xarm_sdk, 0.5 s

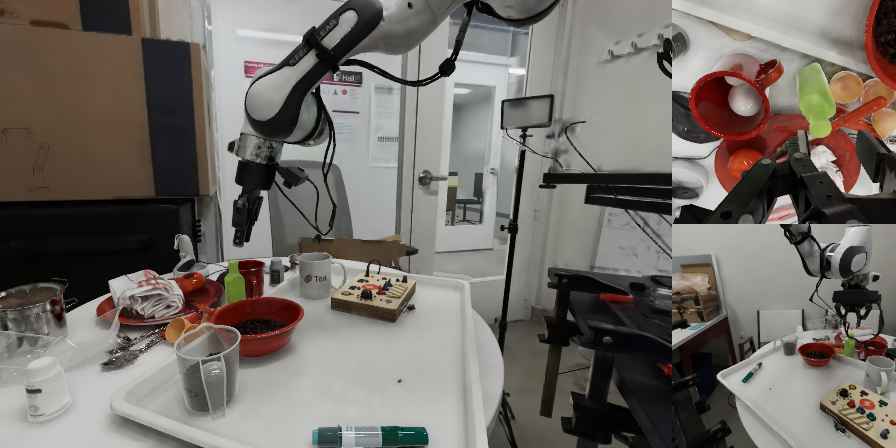R 786 -52 169, 22 9 -97, -38 93 0, 38. Camera 335 482 322, 40 -90 -18, -92 -40 1
arm.set_servo_cartesian([786.5, -52.0, 168.7, -179.9, 13.4, -157.8])
arm.set_gripper_position(389)

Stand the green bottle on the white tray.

arm.set_servo_cartesian([789.9, -52.3, 165.2, -179.9, 13.7, -158.1])
arm.set_gripper_position(394)
